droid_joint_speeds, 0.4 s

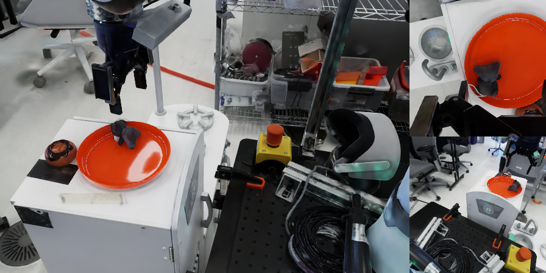R joints 13 6 -21 -126 6 130 -7, 531 -70 117, -2 5 -100, 9 99 5, 88. Camera 231 461 555, 21 -72 -66, -96 -28 0

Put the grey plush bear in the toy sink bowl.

[0.13, 0.13, -0.11, 0.04, 0.03, 0.09, 0.01, 0.00]
